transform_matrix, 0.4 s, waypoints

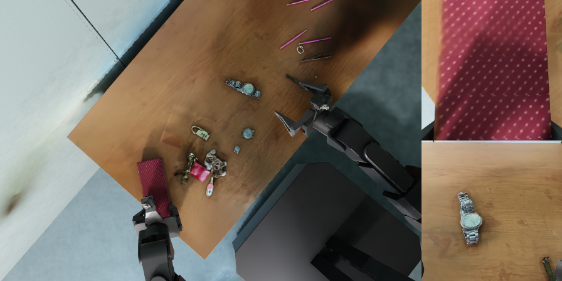R 446 -225 85, 93 1 -38, 1 -100 1, 99. L 525 225 24, 42 -33 -85, -61 -79 1, 69. Camera 482 59 981, 6 -7 -100, -76 -65 0
right matrix: 0.376 0.009 0.927 0.446 0.008 -1.000 0.006 -0.225 0.927 0.006 -0.376 0.085; gripper: 0.099
left matrix: 0.677 -0.607 0.417 0.525 -0.508 -0.795 -0.333 0.225 0.533 0.014 -0.846 0.024; gripper: 0.069

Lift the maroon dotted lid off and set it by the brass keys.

left matrix: 0.710 -0.539 0.454 0.381 -0.450 -0.842 -0.297 0.234 0.542 0.006 -0.840 0.028; gripper: 0.063
